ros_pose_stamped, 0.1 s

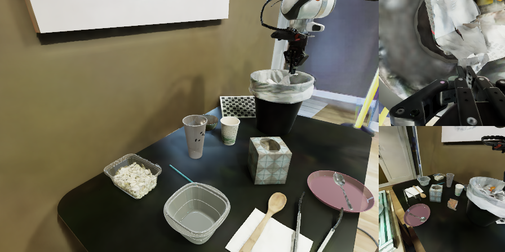R 568 -445 298, 0 0 -100, 88 -47 0, 8. Camera 209 607 552, 63 -63 -47, -72 -70 -3
pose: {position: {x: 0.5677, y: -0.4448, z: 0.2985}, orientation: {x: 0.857, y: 0.515, z: -0.002, w: 0.001}}
gripper: {position: 0.0083}

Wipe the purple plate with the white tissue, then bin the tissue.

gripper: {position: 0.0478}
